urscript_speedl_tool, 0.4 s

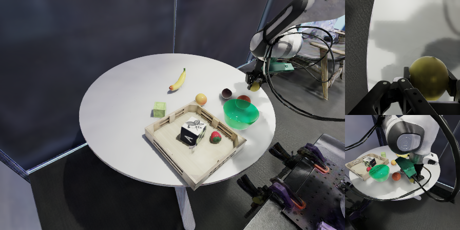R 450 541 765, -1 100 0, -99 -1 -15, 50. Camera 593, 2 70 71, 100 -3 0

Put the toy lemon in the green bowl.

speedl(in_tool([0.096, 0.092, -0.133, 0.01, -0.01, 0.00]), a=5)
rq_move(226)
